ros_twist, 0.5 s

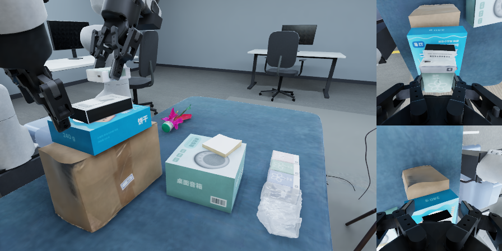R 388 -315 245, -32 29 -90, -92 12 36, 85. L 394 -177 292, -3 -46 -89, 99 -14 4, 49. Camera 751 -520 373, -40 82 -41, 90 44 1

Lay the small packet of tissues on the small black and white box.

right_twist: {linear: {x: 0.000, y: 0.000, z: 0.000}, angular: {x: 0.00, y: 0.00, z: 0.00}}
right_gripper: {position: 0.085}
left_twist: {linear: {x: 0.005, y: -0.032, z: -0.005}, angular: {x: 0.01, y: 0.00, z: -0.05}}
left_gripper: {position: 0.009}
